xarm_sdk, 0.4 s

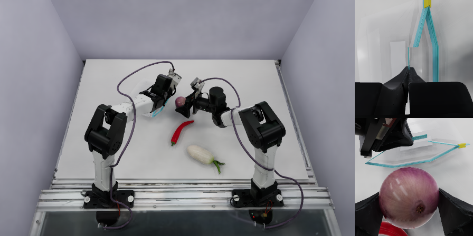R 415 3 91, 43 88 -20, 86 -47 -21, 76. L 466 108 84, 74 -7 -67, -42 -83 -38, 1. Camera -170 29 967, 50 -1 -86, -1 -100 0
right.set_servo_cartesian([414.9, 2.7, 90.5, -133.5, -73.1, 15.9])
right.set_gripper_position(721)
left.set_servo_cartesian([466.2, 107.9, 83.7, -150.7, -39.9, -46.4])
left.set_gripper_position(13)

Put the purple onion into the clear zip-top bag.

right.set_servo_cartesian([422.4, 5.6, 87.7, -132.5, -73.3, 15.5])
right.set_gripper_position(602)
left.set_servo_cartesian([466.0, 107.8, 84.0, -150.7, -39.9, -46.4])
left.set_gripper_position(0)
